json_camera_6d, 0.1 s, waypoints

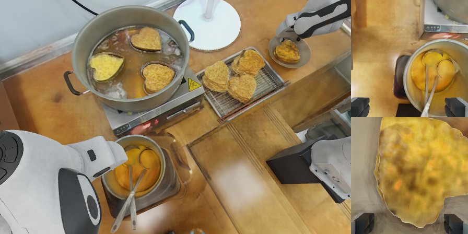R 608 -410 1050, 0 32 95, -100 3 -1, 76. L -202 145 478, -1 35 94, 87 -47 18, 78. Camera 928, 0 -33 -95
{"right": {"position": [0.608, -0.410, 1.050], "rotation": [0.033, 0.948, -0.317, -0.999, 0.030, -0.014], "gripper": 0.076}, "left": {"position": [-0.202, 0.145, 0.478], "rotation": [-0.501, -0.813, 0.296, 0.865, -0.466, 0.183], "gripper": 0.078}}

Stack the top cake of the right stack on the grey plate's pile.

{"right": {"position": [0.588, -0.420, 0.990], "rotation": [0.033, 0.943, -0.330, -0.999, 0.032, -0.009], "gripper": 0.078}, "left": {"position": [-0.202, 0.145, 0.478], "rotation": [-0.501, -0.813, 0.296, 0.865, -0.466, 0.183], "gripper": 0.078}}
